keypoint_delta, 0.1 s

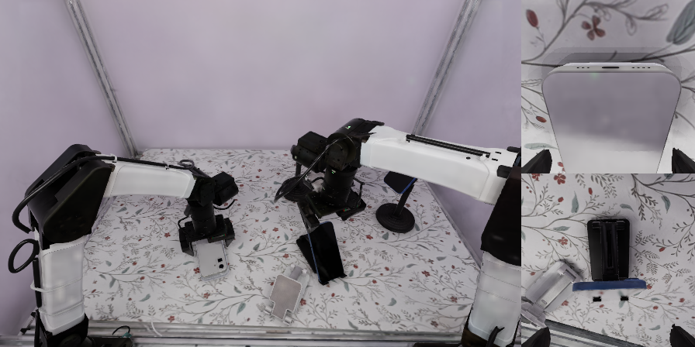R 148 505 417, -1 100 7, 94 -2 35, 93. L -153 640 442, -1 100 -1, 95 1 30, 94. Camera 668, -1 64 77, 100 2 0

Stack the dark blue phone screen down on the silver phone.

R501530500493499498501501505 L499492500507500501498501500
